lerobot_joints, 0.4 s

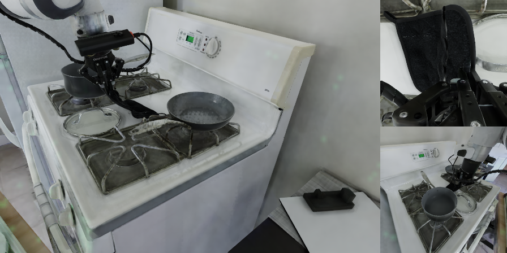R joints -29 -15 49 -147 11 145 -63, 448 135 108, 14 -4 -99, -94 30 -14, 9. Camera 68 -461 420, 68 50 -55, 62 -78 6
{"j1.pos": -29.3, "j2.pos": -14.9, "j3.pos": 48.8, "j4.pos": -147.2, "j5.pos": 11.4, "j6.pos": 144.7, "j7.pos": -63.0, "grip.pos": 10}

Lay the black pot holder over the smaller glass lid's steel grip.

{"j1.pos": -25.6, "j2.pos": -19.7, "j3.pos": 47.3, "j4.pos": -150.4, "j5.pos": 15.0, "j6.pos": 144.5, "j7.pos": -64.9, "grip.pos": 0}
